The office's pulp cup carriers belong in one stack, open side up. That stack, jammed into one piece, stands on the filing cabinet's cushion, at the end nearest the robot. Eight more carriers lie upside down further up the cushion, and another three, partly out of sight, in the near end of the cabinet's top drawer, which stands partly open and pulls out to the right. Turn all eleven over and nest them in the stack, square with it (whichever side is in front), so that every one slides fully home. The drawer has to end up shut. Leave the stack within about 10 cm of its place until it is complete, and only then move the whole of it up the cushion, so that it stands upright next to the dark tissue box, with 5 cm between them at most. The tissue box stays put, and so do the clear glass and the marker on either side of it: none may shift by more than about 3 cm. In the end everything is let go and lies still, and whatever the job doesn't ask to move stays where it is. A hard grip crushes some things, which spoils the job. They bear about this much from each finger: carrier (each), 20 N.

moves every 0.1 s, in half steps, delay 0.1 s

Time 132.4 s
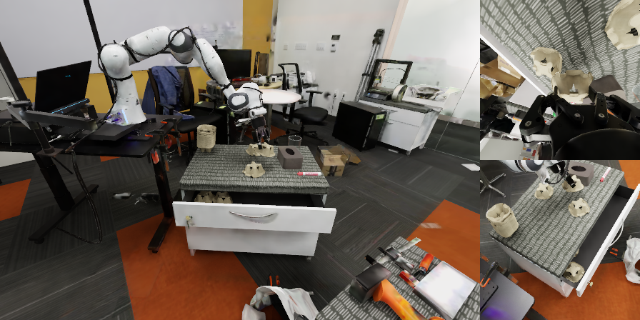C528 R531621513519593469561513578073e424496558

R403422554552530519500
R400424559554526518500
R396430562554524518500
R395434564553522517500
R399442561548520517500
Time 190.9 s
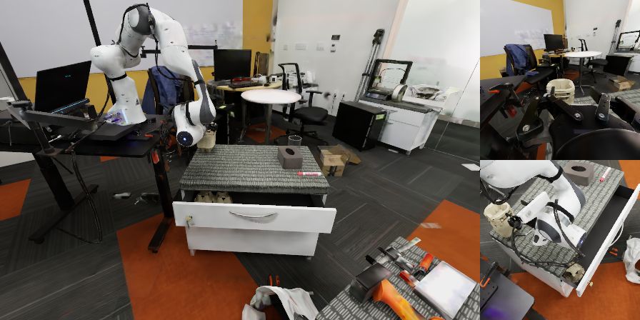C528 R453594539511513599596524486076e412478514

R496514444491526562470
R497516431484526535479
R499522418477530524488
R500528417473532519500
R502528425475532515500
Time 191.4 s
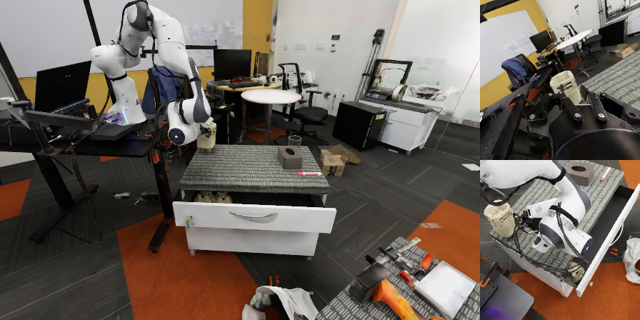C528 R451597527518526595582549471046e411476514

R501532424473532514500
R501538424473532514500
R500538428474530513500
R501542427473530514500
R501546424473530514500
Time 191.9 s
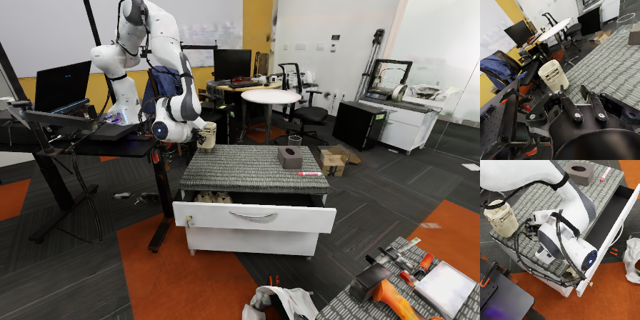C528 R449604511529543586572550451046e409473513

R500544428475530515500
R499546427473530514500
R498548425472530516500
R498546429473528514500
R496548428473528514500
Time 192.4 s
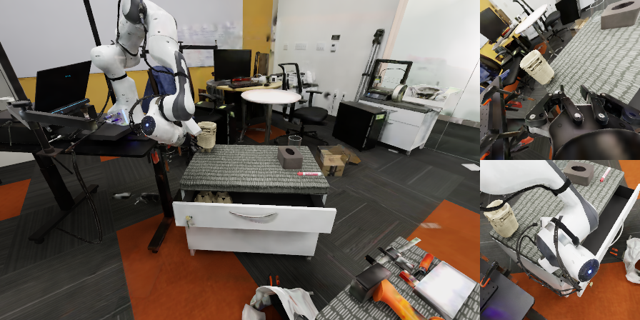C528 R447612497536559572558547433046e408472514

R495552425473530514500
R495552430475528515500
R493558426473528514500
R492564423472528516500
R492566428474526517500
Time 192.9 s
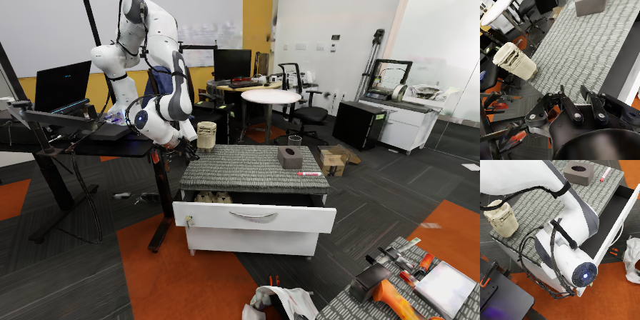C528 R446620483540573555542539418046e409473515

R490570427474526517500
R490572422472528516500
R493570422474526517500
R492574419474526517500
R494578415471526518500
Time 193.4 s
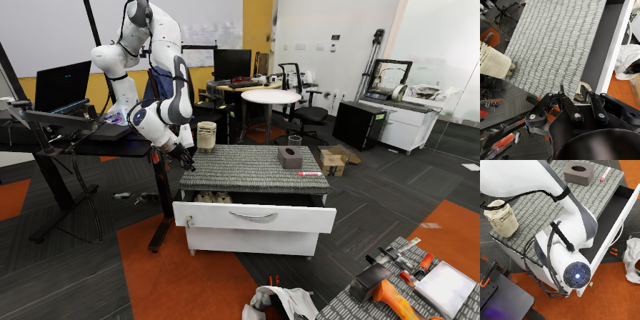C528 R443629470539584537525528407046e412477516

R497576419472524516500
R496580421472526516500
R495584418472526516500
R494582424474524517500
R497588426474526517500
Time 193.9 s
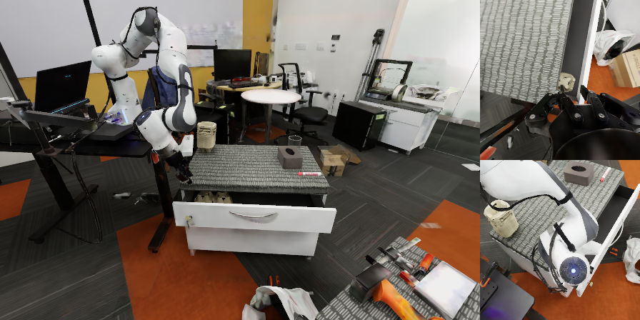C528 R442639456534593516509514401046e416486517

R498596429471528518500e524596498
R501594436472526516500
R501600459482518510500
R501598475490512506500
R498592483495508501500
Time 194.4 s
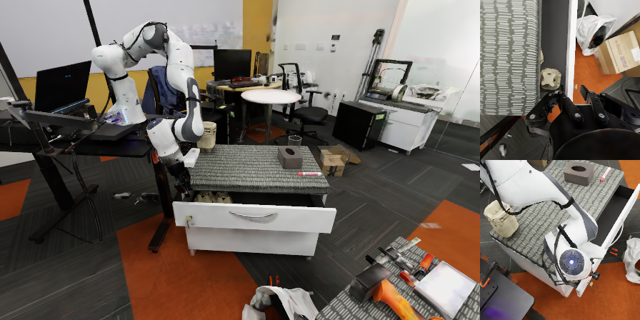C528 R442651447527596500497501400046e420498518

R498572487496506500500
R498564487496506500500
R500556488497506498500
R501552491497506498500
R498550492499506497500
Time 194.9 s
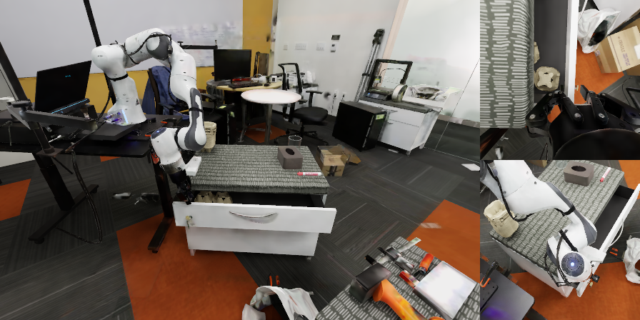C528 R442659446526597499497500400046e420506518

R498546492499506497500
R497546494499506497500
R497544494499506497500
R498544496499506497500
R498540496499506497500
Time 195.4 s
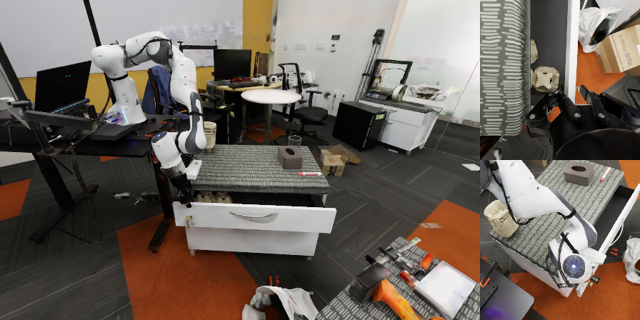C528 R442663446526597499497500400046e420510517

R498536496498506496500
R496530495498506496500
R496526495497506498500
R496524495
R495524497
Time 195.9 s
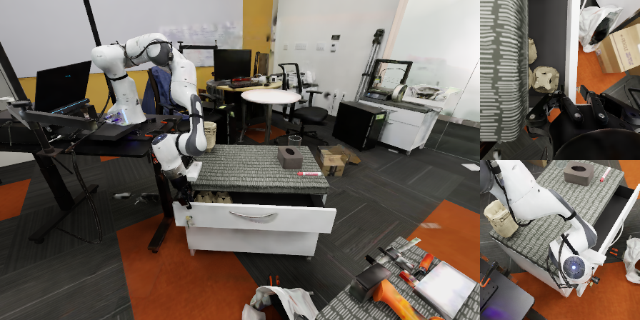C528 R442665446526597498496499400046e420512516

R497522498
R497516498
R498508496
hold
R503496499
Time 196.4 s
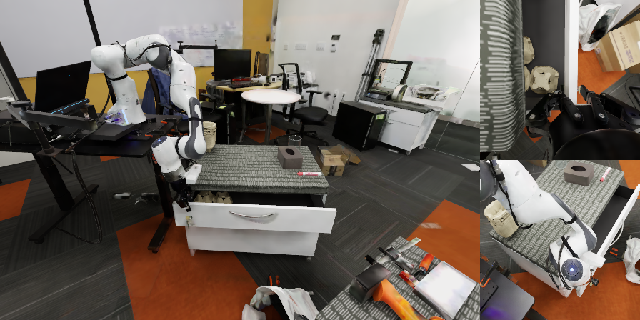C528 R441668445527596497494499400046e419514515

R502496501
R501496503
R500496504
R500496504
R500496504
R498496503
R498496503
R498496503
R498496503
R498496503
R498496503
R498496503
R498496503
R499496502
hold
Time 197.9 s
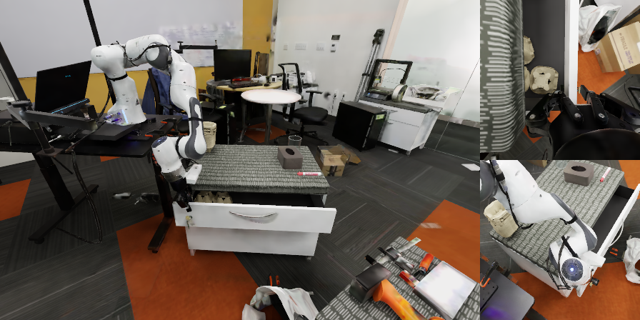C528 R441668445527596497495499400046e419514515

hold
hold
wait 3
R500500493
R498500483
R498500476
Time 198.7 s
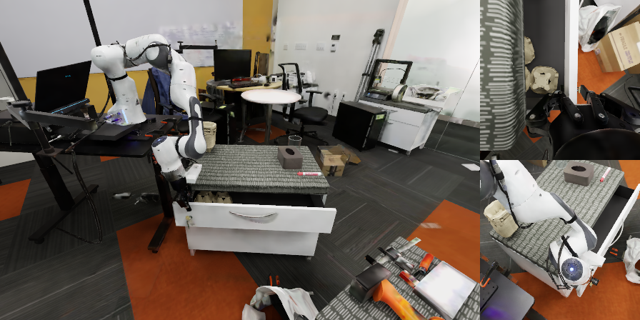C528 R441667445527596497495498400046e419513515

R498502471498500499500
R502504462
R502506453497500501500
R502510429496498500500
R502512406
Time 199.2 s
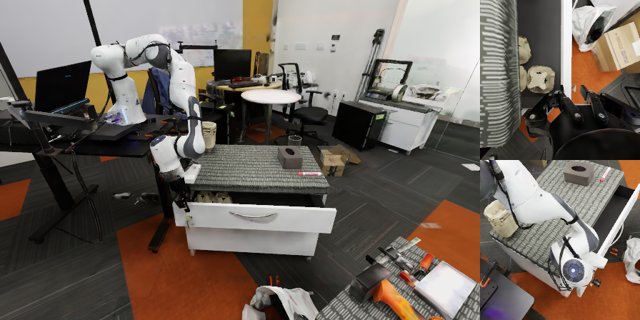C528 R440666442526596495495497400046e419514513

R499512383493500500500
R498512369493502500500
R499512365491502499500e456558432
R499512367493500500500e452558432
R501514396
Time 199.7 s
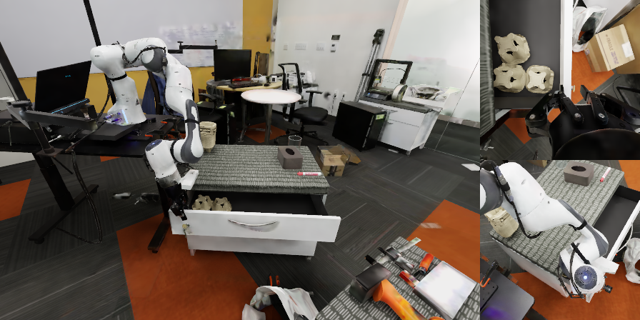C528 R440666425526596492496493400046e415518508

R502514406495502501500
R503516420495502501500
R503518428
R504518438e466544466
R506518443496500502500e466540466
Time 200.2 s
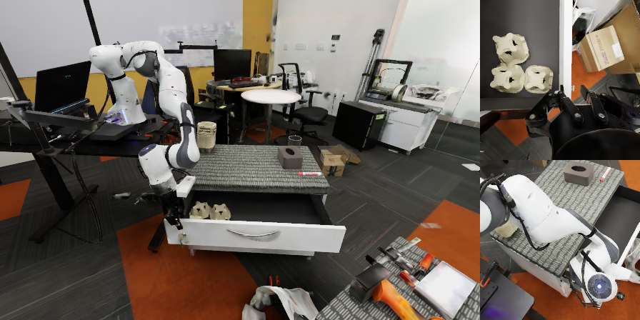C528 R439665413526596489495490401046e411522501

R504518449
R504518454
R505518456496502500500
R504518461
R505518464
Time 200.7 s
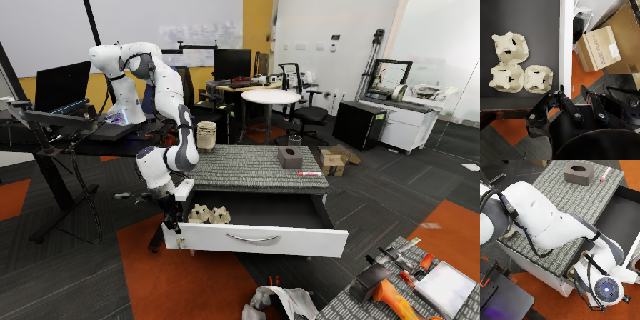C528 R439665408526596489496489401046e408524498

R505518464495502501500
R505518468e474530478
R506520474e476530481
R506520478
R506518482
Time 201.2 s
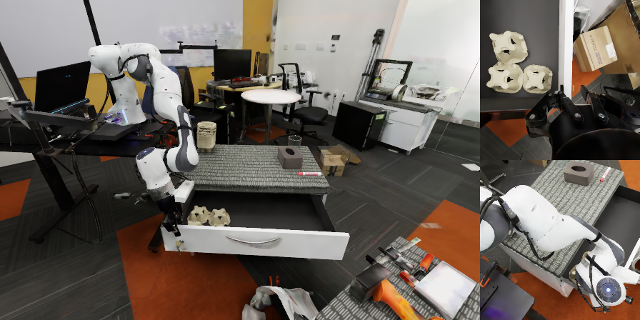C528 R439665406526596487496487401046e406525497

R505516484
R505516484
R505516484
R505514487
R505508491
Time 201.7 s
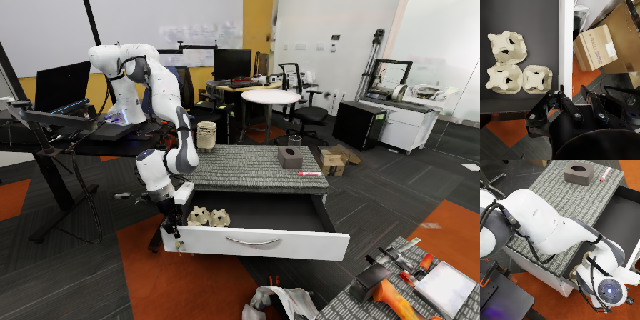C528 R439667404526596486494487401046e405527496

R505504496
R505500499
R506498501
R506496501
R504496500
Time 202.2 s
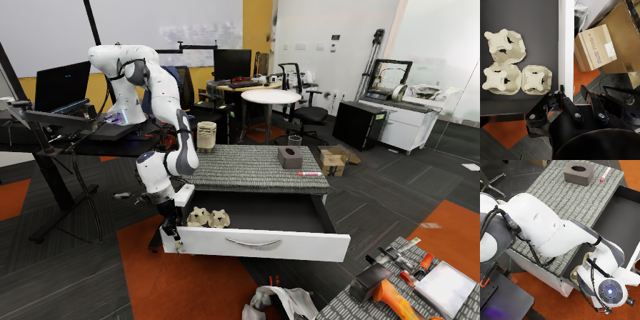C528 R439668403526596486495487401046e404529495

R503496502
R504494489
R504494474
R504494470
R504494470
R504494477
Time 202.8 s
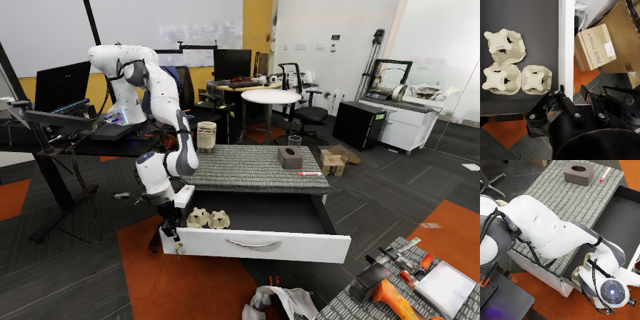C528 R439668401525596486494487401046e403530494

R506494485e486502485
R505494491503498499540e489498487
R506494494501500498540
R504494498501500498540
R503500506503500499531
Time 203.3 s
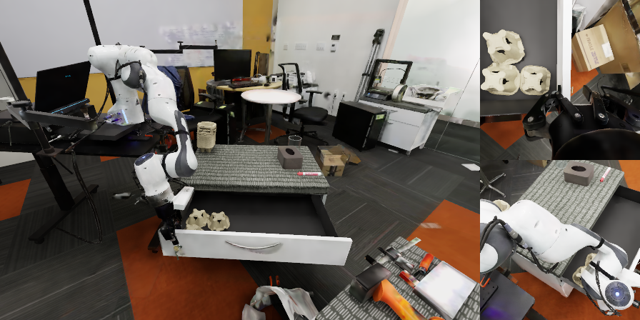C528 R439667398526596485495486401066e401531493

R501502510503500499523
R501502510503500499514
R499500506503500499505
R495498504
R496498502
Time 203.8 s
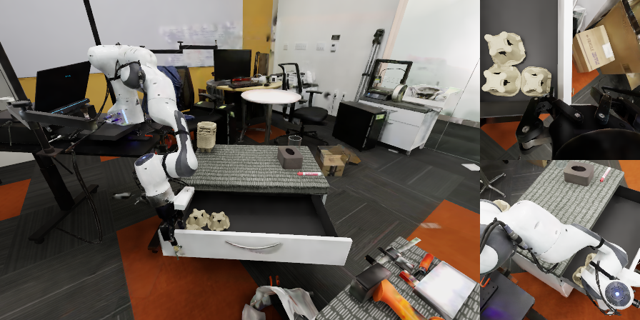C528 R440668399526596486495487401088e401531493

R496498502
R498496503
R500496504
R500496504
R500498504
R500488504
R498478503
R499454506
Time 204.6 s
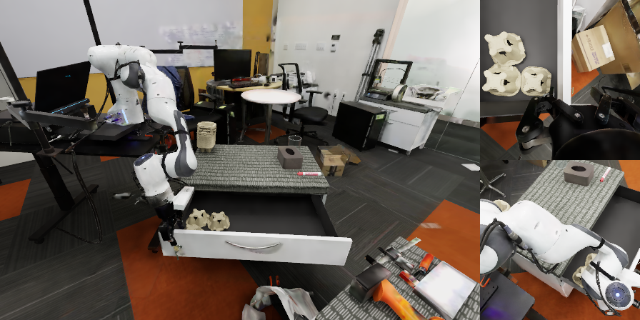C528 R439667398526596486494487401088e401529492

R498434511
R500410523
R500392535
R499400548e530370520
R498414559e525380524
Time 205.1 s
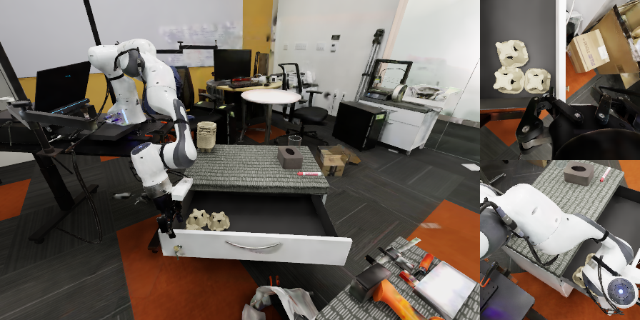C528 R441653399527595486494487401088e404517493

R492444549
R483468532
R482486515495500504500
R482496503495500504500
R486498496494500503500
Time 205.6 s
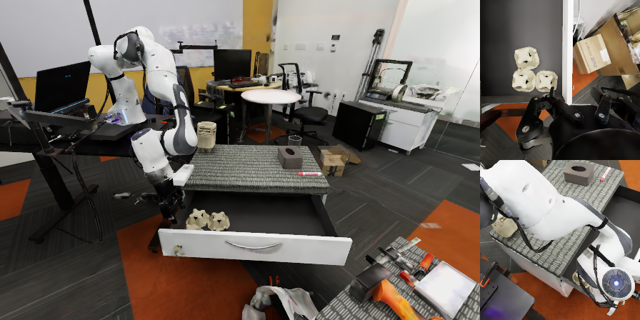C528 R441647406527596489495490401088e406506495

R488498493494500503500
R495496492495500501500
R499496495
R502496497
R502498497
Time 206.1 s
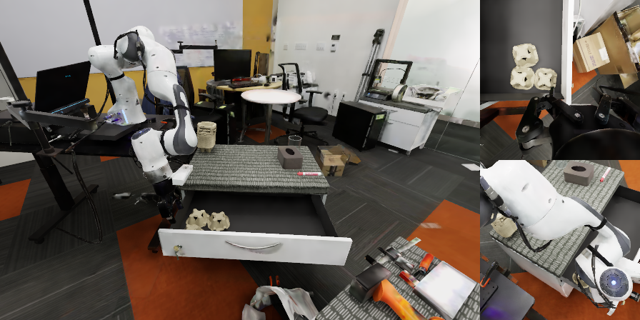C528 R440646406526596487496488401088e407505495

hold
hold
hold
hold
R498500499486456508500
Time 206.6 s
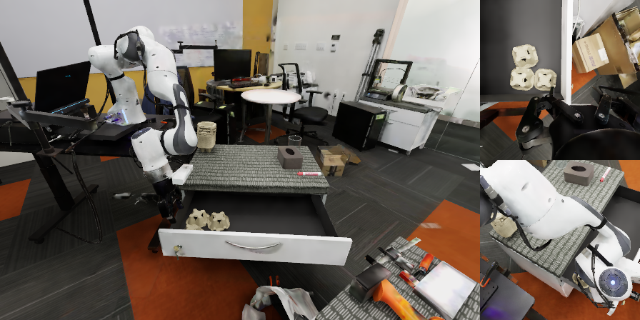C528 R440646405527595487495487401088e407505495

R498500499476414514500
R500500500478422513500
R501502503475404515500
R501502503472390516500
R501502503476408514500
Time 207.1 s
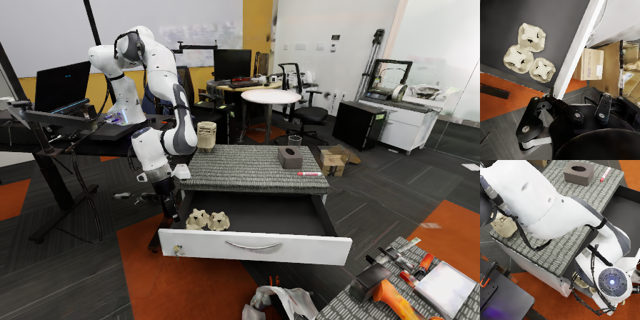C528 R440646405526596485548474416088e407505495

R499502502475396515500
R500500500471380518500
R500498500467368520500
R499498497476400514500
R499498497473394514500
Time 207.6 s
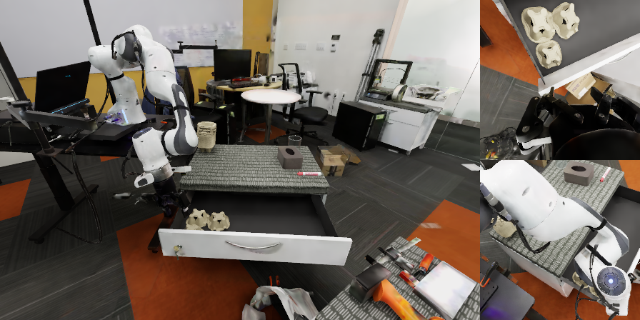C528 R440646405526596486592471474088e405504493

R498498499469378517500
R498498499465360521500
R498498499462350522500
R498498496459346522500e456486460
R510508522469376514500e459488464
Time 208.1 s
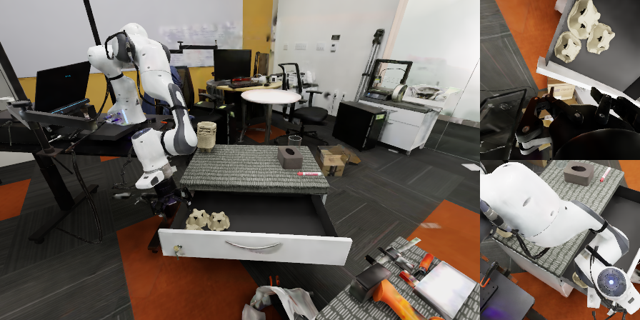C528 R440647406525596486581487557088e401503490

R521518547480406507500
R522520553490440501500
R528524558494450499500
R533528561496454500500
R530524552496462500500
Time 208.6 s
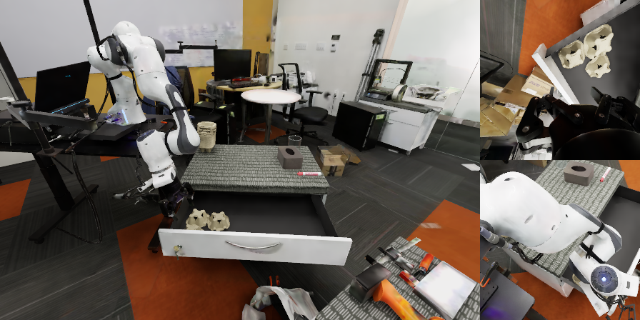C528 R446651416530595491547494588088e398502487

R532528552496462500500
R533534554497458498500
R527534544497464498500
R529542545495462497500
R533548547495460497500
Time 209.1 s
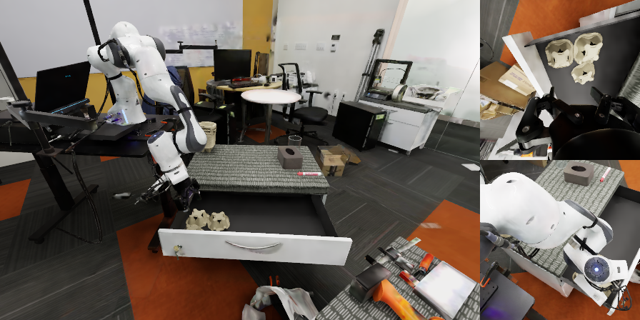C528 R453655429532595497523495597088e398504487

R531546539495464497500
R533548538495464497500
R536548533495466497500
R538548527495468497500
R529540510495478497500
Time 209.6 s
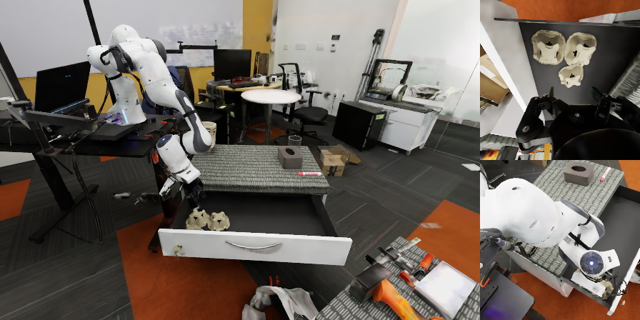C528 R459661441534594504500496600088e399507487

R526542504495480497500
R525542501495482497500
R524542498495482497500
R524540498497484498500
R521536496497486498500
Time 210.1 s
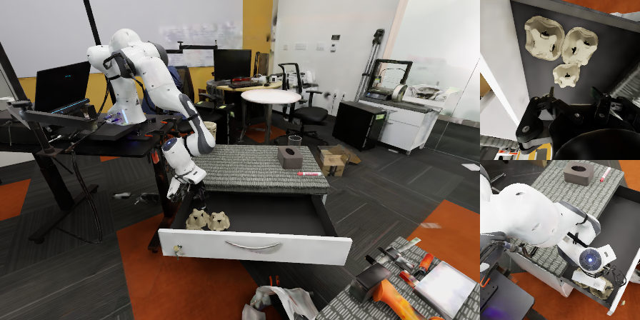C528 R463665445534594506488498599088e400511488

R521534496498488499500
R519532495499488497500
R517532494499490497500
R516532493499490497500
R512528491498492499500
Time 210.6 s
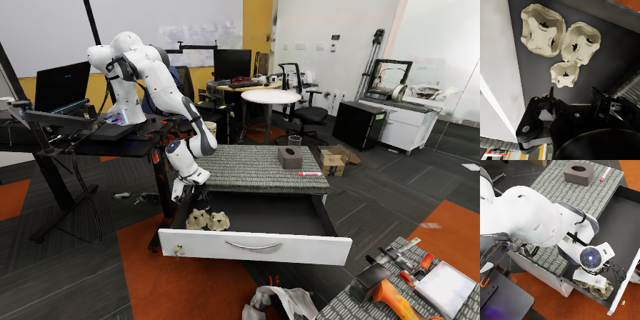C528 R465667447534594508481498598088e401514489

R512524488
R510520487
R506518485
R505518484
R504518486
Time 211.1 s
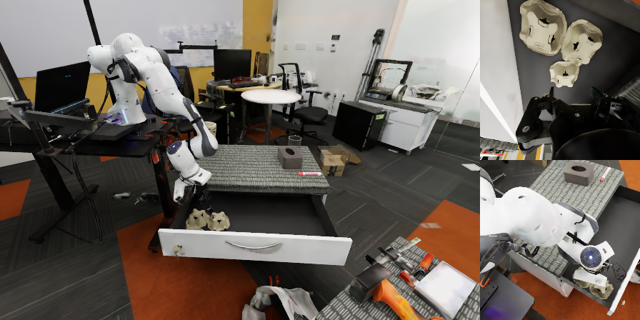C528 R466668448534594508479499598088e401516489

R501518487
R500512488
R501506491
R501500494
R501498498
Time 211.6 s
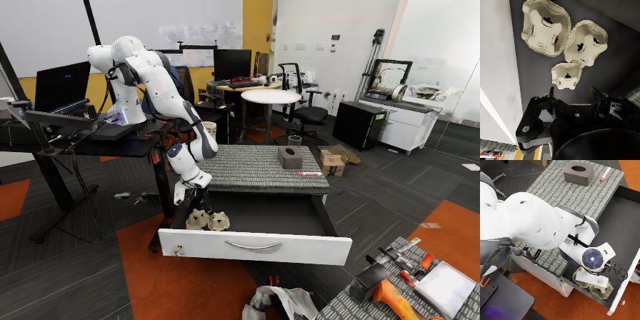C528 R466671446534594508478500598088e401519489

hold
R499496502
R498498503
R498498503
R499498502
R499498502
R499498502
R499498502
R499498502
R499498502
R499498502
R499498502
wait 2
R501514503
R502532501
R504550500
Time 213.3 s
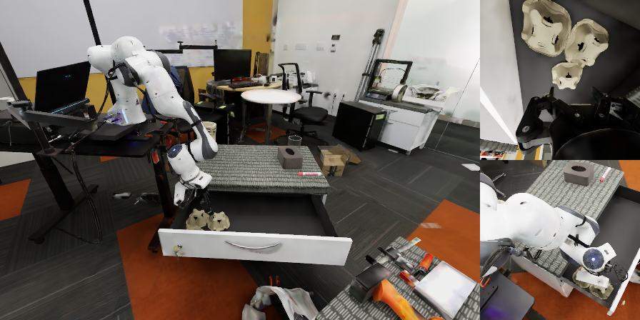C528 R466671446534594509479499598088e401520490

R509564496498502499500
R516570493
R520570489
R522558490495502497500
R525550489494500499500
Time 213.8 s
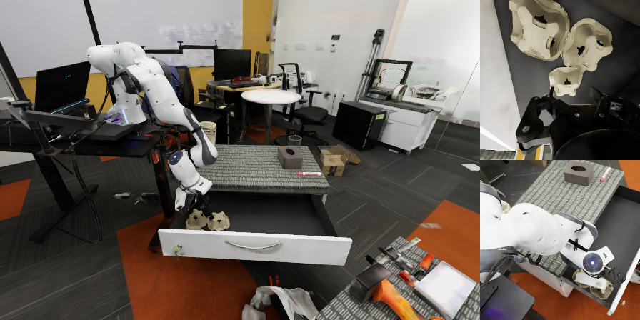C528 R466680447534594510480497598088e400528491

R525542489494500499500
R524538491494500499500
R521532492494500499500
R518532492494500499500
R517530491
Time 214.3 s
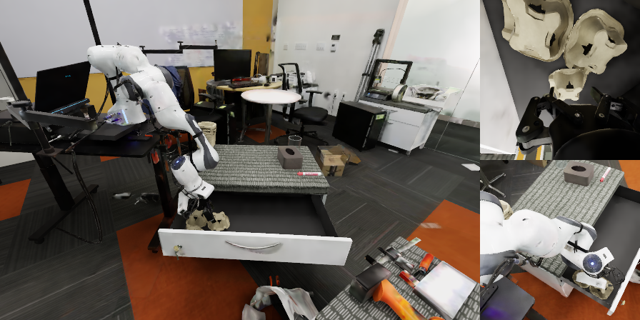C528 R469685447535593509480498598088e400535493

R514530492
R514526492
R513524494
R513520494
R510516494
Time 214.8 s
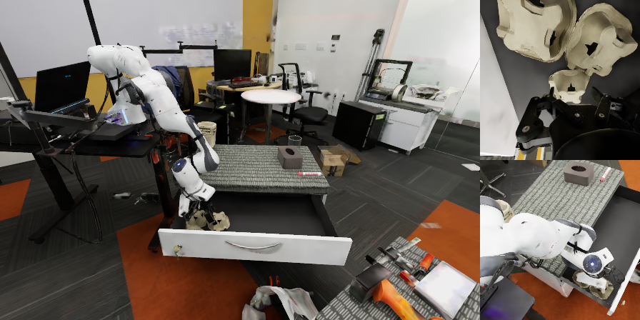C528 R469688447535593509480498598088e400539495

R510514494
R508512495
R508512495
R508510495
R506510497
